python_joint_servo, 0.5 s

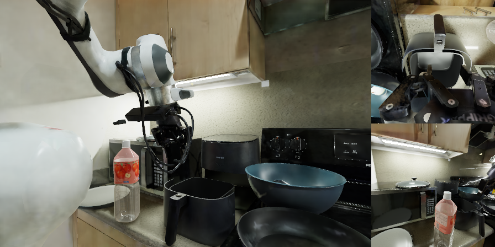R joints 30 -37 -26 -154 -27 135 29, 431 22 216, 31 -3 -95, 8 100 0, 57. Camera -39 -291 316, 86 51 0, 51 -86 -1
arm.servo_j([0.529, -0.644, -0.454, -2.683, -0.472, 2.361, 0.509])
arm.gripper.move(0.057)

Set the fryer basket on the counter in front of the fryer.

arm.servo_j([0.524, -0.648, -0.452, -2.687, -0.476, 2.362, 0.521])
